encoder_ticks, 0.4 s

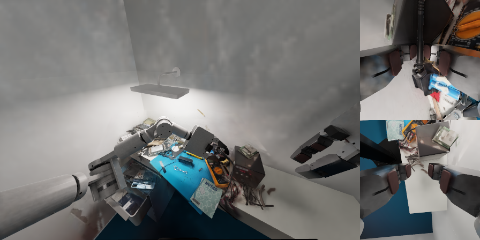R joints 51 25 0 -92 124 120 -13, 295 -456 245, 14 20 -97, 81 -59 0, 59. L joints -141 -105 149 -79 -56 60 88, 497 -293 70, 2 -84 -54, -32 51 -80, 25. Torso joints 97. Base. Camera 53 -1 580, 87 -1 -50, 0 -100 0
2625,2337,2052,997,3458,3410,1895,59,449,849,3742,1145,1410,2736,3052,25,97,0,0,2048

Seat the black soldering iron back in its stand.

2625,2337,2052,997,3458,3410,1895,58,417,842,3709,1208,1317,2744,3102,25,97,0,0,2048
